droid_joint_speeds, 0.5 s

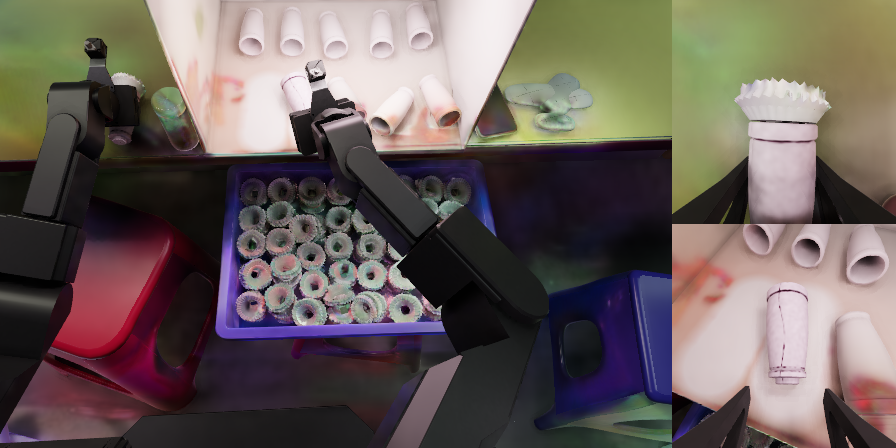R joints -57 34 59 -82 -60 -21 47, 629 -186 70, 72 23 -65, 30 -95 0, 56. L joints 54 -4 -18 53 14 12 -69, 691 167 34, 58 -1 -82, 0 -100 1, 47. Camera 107 -176 750, 42 -5 -91, -5 -100 3

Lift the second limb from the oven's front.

[0.00, 0.00, 0.00, 0.00, 0.00, 0.00, 0.00, 0.44, 0.06, 0.03, 0.00, -0.16, 0.00, -0.02, 0.09, 0.97]
